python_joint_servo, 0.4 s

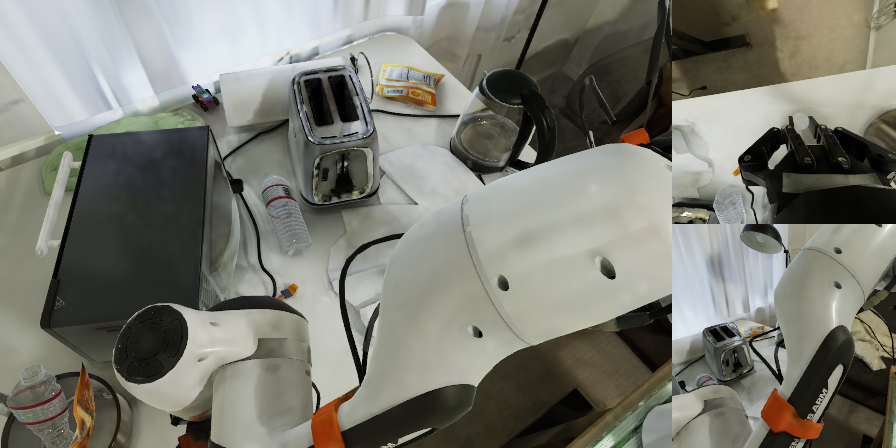R joints 42 46 15 -89 -17 133 74, 413 566 53, 0 -1 -100, 17 99 -1, 27. Camera 236 495 768, 45 -29 -85, -52 -85 1
arm.servo_j([0.729, 0.798, 0.254, -1.549, -0.295, 2.315, 1.296])
arm.gripper.move(0.027)

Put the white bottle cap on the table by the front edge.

arm.servo_j([0.744, 0.880, 0.247, -1.470, -0.298, 2.320, 1.298])
arm.gripper.move(0.000)
